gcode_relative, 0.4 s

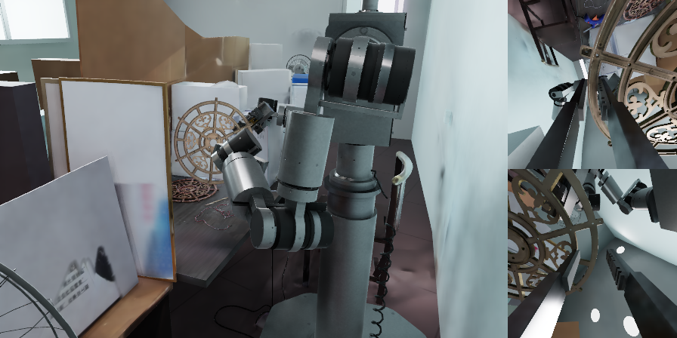R 370 -61 432, -7 96 27, -72 -24 65, 31. L 335 15 326, 8 -96 -27, 96 0 29, 11. Base. Camera -12 1095 704, 28 -90 -34, -96 -29 0

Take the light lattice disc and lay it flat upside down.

T1 G91 G1 X-1.5 Y15.8 Z8.1 A-0.3 B0.5 C-0.4 S25.4
T2 G91 G1 X0.0 Y0.0 Z0.0 A0.0 B0.0 C0.0 S0.0
